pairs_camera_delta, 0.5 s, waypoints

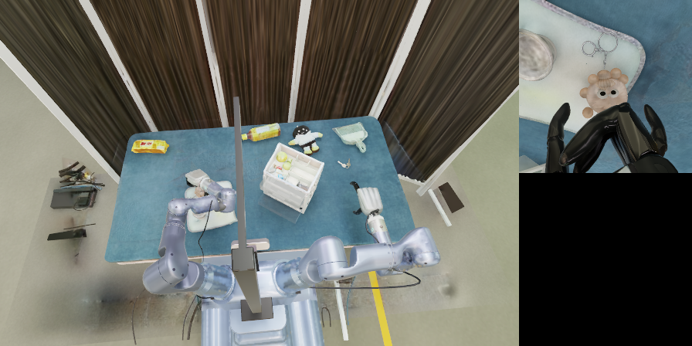R 387 105 1211, -40 9 91, -9 -99 6, 105, tips -16 73 137, -22 164 138, -26 84 88, -42 83 81, -55 84 64. L -279 65 1400, 17 41 90, -54 -73 43, 98, tips 30 73 133, 45 158 136, 36 81 79, 48 81 65, 66 80 60. Camera 1308, -2 -50 -87

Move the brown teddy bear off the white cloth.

L: position x=+6 y=+19 z=+38 rotation rx=-0.1 ry=+0.2 rz=+0.4 grip=-36 thumb thumb_x=-2 thumb_y=+7 thumb_z=-4 index index_x=+1 index_y=-9 index_z=+2
